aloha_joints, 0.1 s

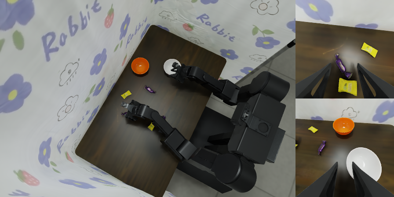R joints -5 7 4 -112 -8 -1 68, 437 -195 107, 74 9 -67, 11 -99 -1, 36. L joints 28 2 -17 77 -1 24 -67, 568 132 64, 62 9 -78, 13 -99 -1, 67. Camera 353 290 1291, 11 -22 -97, -88 -48 1
[0.484, 0.037, -0.300, 1.340, -0.011, 0.415, -1.167, 0.67, -0.079, 0.121, 0.065, -1.953, -0.143, -0.010, 1.181, 0.36]

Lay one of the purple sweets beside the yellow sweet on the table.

[0.435, 0.041, -0.285, 1.385, -0.031, 0.465, -1.171, 0.64, -0.079, 0.123, 0.058, -1.962, -0.144, -0.013, 1.181, 0.37]
